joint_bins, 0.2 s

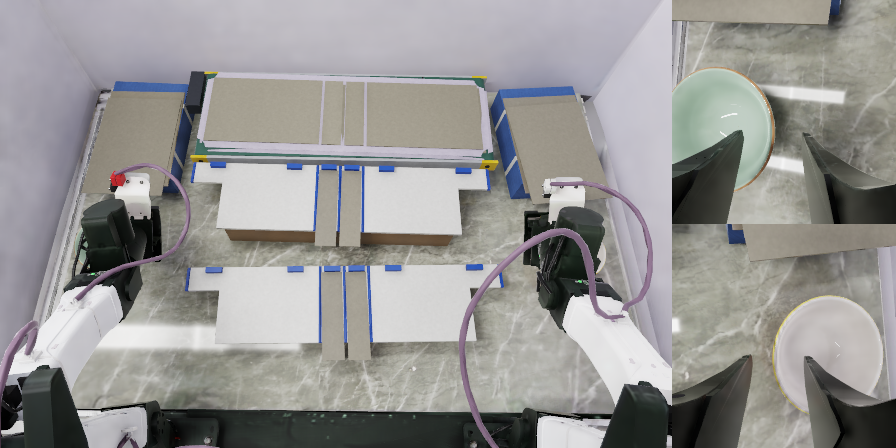R joints -6 79 35 5 9 -12, 347 -377 92, 75 -25 -61, -9 -96 27, 44. L joints 7 80 35 5 -9 12, 347 384 87, 74 25 -63, 11 -96 -26, 49. Camera 6 6 914, 41 1 -91, 2 -100 0

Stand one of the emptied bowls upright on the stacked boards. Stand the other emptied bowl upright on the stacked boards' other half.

124 145 124 148 125 126 132 132 144 124 147 130 130 144
